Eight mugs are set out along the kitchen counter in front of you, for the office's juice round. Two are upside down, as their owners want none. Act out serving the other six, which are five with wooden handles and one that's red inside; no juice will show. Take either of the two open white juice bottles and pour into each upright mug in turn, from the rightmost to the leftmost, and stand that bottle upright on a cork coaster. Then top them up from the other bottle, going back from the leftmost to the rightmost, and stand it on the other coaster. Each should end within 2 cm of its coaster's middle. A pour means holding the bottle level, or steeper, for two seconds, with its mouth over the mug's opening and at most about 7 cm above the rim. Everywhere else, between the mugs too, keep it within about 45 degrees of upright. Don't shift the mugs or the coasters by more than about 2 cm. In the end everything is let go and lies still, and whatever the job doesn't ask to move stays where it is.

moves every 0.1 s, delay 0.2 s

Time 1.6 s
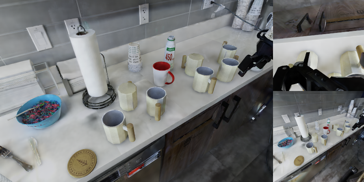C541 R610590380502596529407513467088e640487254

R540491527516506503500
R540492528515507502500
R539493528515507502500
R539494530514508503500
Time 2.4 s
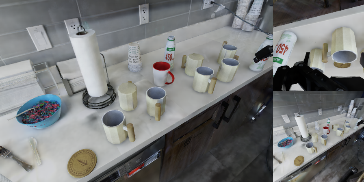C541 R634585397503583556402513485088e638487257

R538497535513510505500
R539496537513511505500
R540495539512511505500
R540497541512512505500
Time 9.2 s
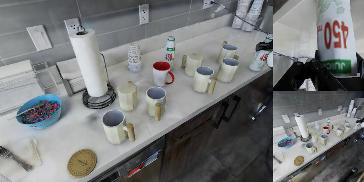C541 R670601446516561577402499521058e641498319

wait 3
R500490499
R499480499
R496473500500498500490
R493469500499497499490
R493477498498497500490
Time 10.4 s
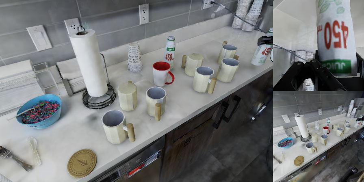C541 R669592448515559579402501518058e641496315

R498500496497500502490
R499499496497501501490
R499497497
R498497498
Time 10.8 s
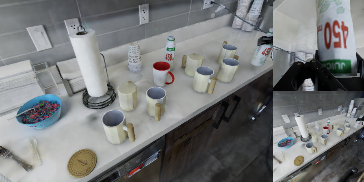C541 R669593447514560578402501518058e642496314

R498499499
R498501499
R498502499
R498503499
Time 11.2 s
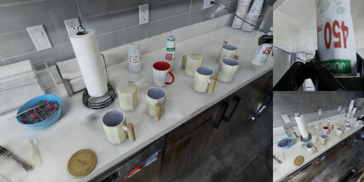C541 R669591447515561578402501518058e641495313

R499502499
hold
R502501500
R503500500
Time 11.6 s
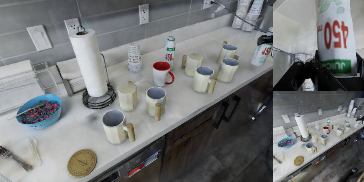C541 R668592447514562577402500518058e641495313

R502500500
hold
hold
hold
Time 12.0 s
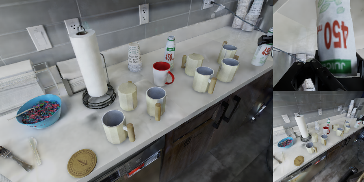C541 R669592446515562577402500519058e641495313

hold
R490502503500495500490
R480505505500491500490
R469507508494490496490
R464508510489491492490
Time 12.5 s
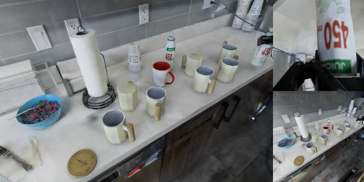C541 R668592446514562577402500518057e641495313

R459507513486489490490
R455500515486486489490
R467498512484487488490
R483499508483489485490
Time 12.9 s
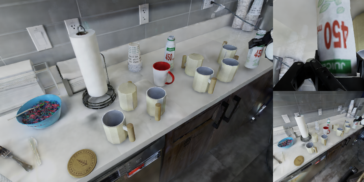C541 R658596447511568573401508507057e638495313

R495502506481491483490
R501504505480492482490
R504505504479493481490
R506506505479493481490
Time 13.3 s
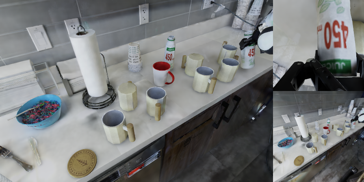C541 R648597449510578562402519492057e634494312

R507508506479494481490
R508510509479494481490
R511511510478495481490
R513510510478495481490
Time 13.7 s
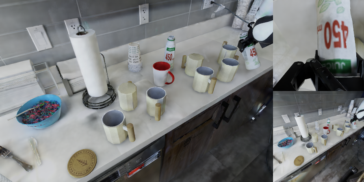C541 R647599446521588542408532478057e632495313

R514506511478496480490
R515501512479496480490
R515497513479495479490
R516494515480495479490
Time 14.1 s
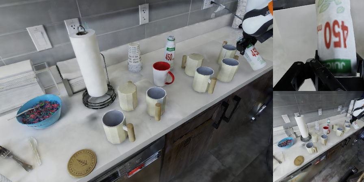C541 R648601444533592522416539464057e629498319

R516493517481494477490
R516492519482494477490
R516491521483493476490
R516489523484492475490
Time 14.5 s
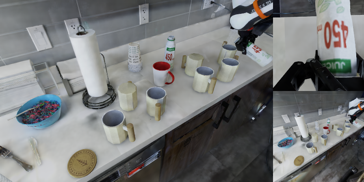C541 R649599443548587505426544449057e625504326

R516487524485491475490
R515486524485491474490
R514486523488492477490
R513487522490493479490
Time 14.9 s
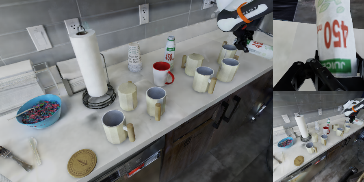C541 R651596445565576496441547434057e620511333

R512491519494496485490
R512493516497498489490
R512494514500500493490
R512494512501500494490
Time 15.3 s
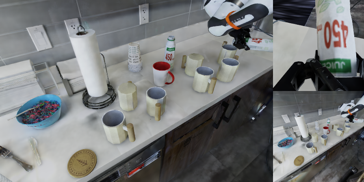C541 R651594448576565494454547425057e615517337

R511494511501501495490
R510495510501501495490
R508498509501501496490
R505500507
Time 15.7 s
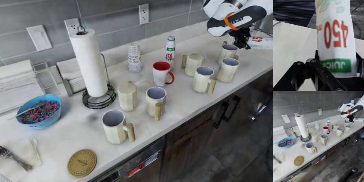C541 R652593449578563494456548424057e615518338

R503501505
R502500502
hold
hold
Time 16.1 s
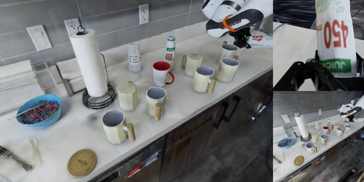C541 R654593451580560494457550424057e615521340

R499499498
R498500498
R498500498
R498500498
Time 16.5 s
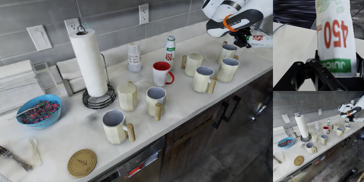C541 R655592451580560494457550425057e615522341

R499500498
R499500498
R500500498
R500499498
R500499498
R500499498
R500499498
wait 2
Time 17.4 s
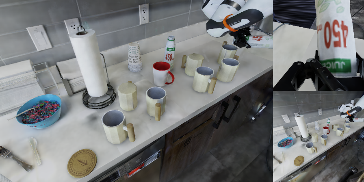C541 R654593451580560494457550425057e615522341

R500501498
R500501498
R500501498
hold
hold
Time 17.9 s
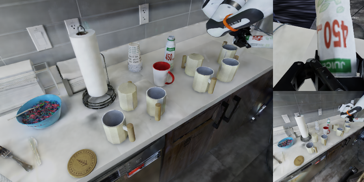C541 R654592451580560494457550425057e615521340

hold
hold
hold
hold
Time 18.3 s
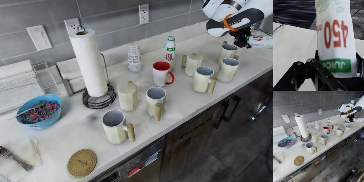C541 R654592451580560494456550425057e615521340

R499504499503502504490
R498507497507504509490
R497512496511507515490
R496515495514508520490
R496515494515509522490
R496514493516509523490
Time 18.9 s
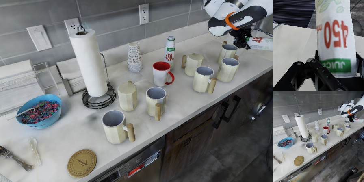C541 R654594450575566494450551430057e617519339

R494513493517508523490
R493513493518508523490
R492512494519507523490
R491511494519506523490
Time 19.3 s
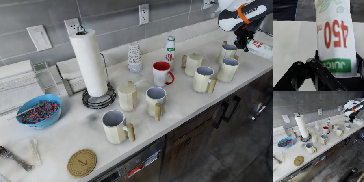C541 R653598449560580500434550444057e622512334

R492509496520504522490
R492507498520502522490
R493502499520501522490
R493498500520501522490
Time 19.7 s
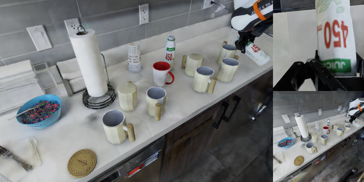C541 R651601449543589514421544457057e627504327

R492490491518503520490
R490484482515503518490
R488481470510505513490
R488480461506506509490
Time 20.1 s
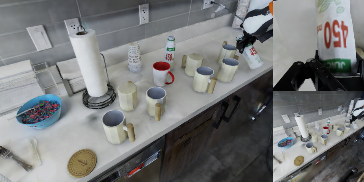C541 R649601450527592529413536465057e631499321

R487483456504508505490
R486487455503509504490
R485491455502509503490
R484494456501508502490
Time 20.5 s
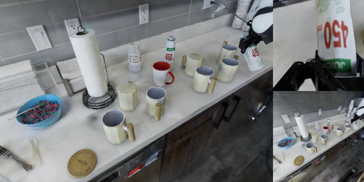C541 R644597438519592534408529474057e632492308

R484495456500506503490
R485496456498504504490
R484496457497502506490
R483497457496500508490
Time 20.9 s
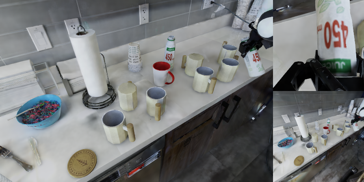C541 R637596425519593533405526480057e632488297

R479499458495499509490
R476502460495498510490
R475507465491498508490
R476510470488498505490
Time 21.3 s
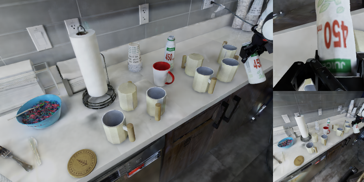C541 R631597413513595529404519481057e632486288

R482507482490498503490
R490505491486499499490
R498505496481499496490
R501500501477500494490
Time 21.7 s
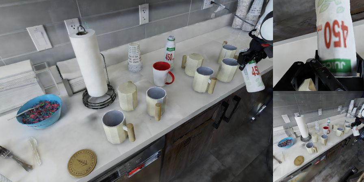C541 R624601402509598520403513478057e631485285

R501497508475500492490
R501495514474499492490
R501495516473499491490
R501494518473499490490
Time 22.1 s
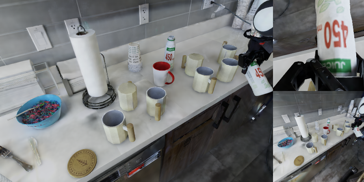C541 R625601396516599499404515476057e630486289

R501494520473498490490
R501493521473498490490
R501492522472498490490
R500491523472499490490
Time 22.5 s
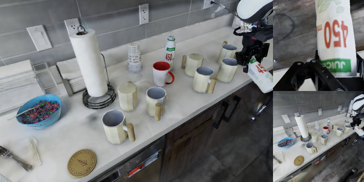C541 R625598394524593473405517472057e627490303

R500490523472499490490
R499491524476499491490
R498493524479498492490
R498497522486498495490
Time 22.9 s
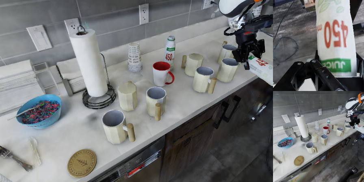C541 R625594394532582452407518468057e623497317

R499499520491498498490
R499500518495499500490
R501499515497499500490
R501498513
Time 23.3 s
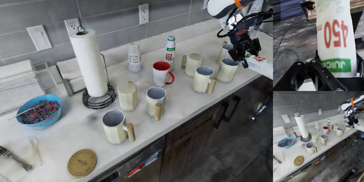C541 R625593396537570440408519465057e620507329

R501499512
R501500512
R500500512
R499498510
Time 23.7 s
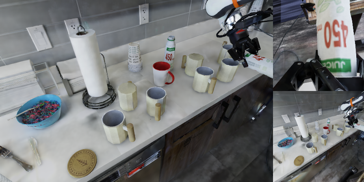C541 R625593397537569438408518464057e619509331

R498497506
R499496503
R500497500
R501498499
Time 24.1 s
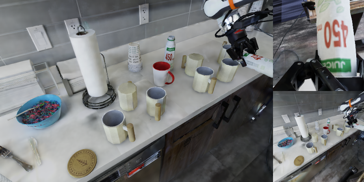C541 R625593400538569438409518464057e619511333

R501499498
R501500497
R501500497
R501500497
R501500497
R501500497
R501500497
R501500497
R501500498
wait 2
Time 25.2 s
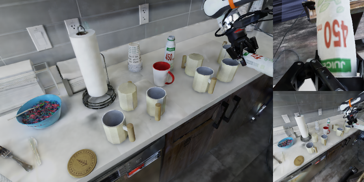C541 R625593400538569438409518464057e618511333

hold
hold
hold
hold
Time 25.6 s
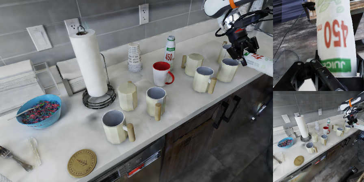C541 R625593400538569438409518464057e619511333

R500502501
R500502501
R500505501506500503490
R500509502512500505490
R499511499518500508490
R498511495523501510490
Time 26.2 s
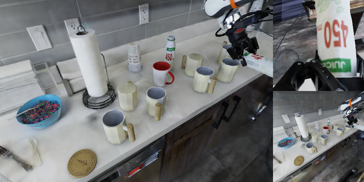C541 R625594400538571440409518464057e619509331

R497510491525502511490
R495509487526503512490
R494509486526504512490
R493509487526504513490
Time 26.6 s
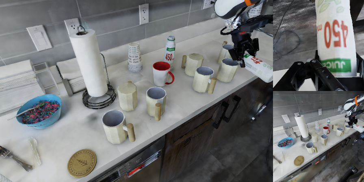C541 R627597404534583455408518464057e622502323

R493509489526504513490
R493508492526504513490
R493506494526504513490
R493504497526504513490
